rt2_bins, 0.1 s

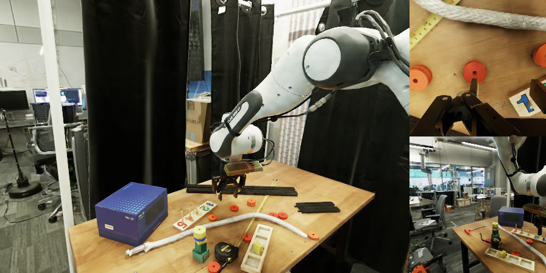R 640 -172 68, 3 2 -100, 41 91 3, 60. Camera 123 463 531, 69 -68 -25, -70 -71 -1

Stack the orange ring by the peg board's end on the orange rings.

0 132 143 125 128 128 136 70
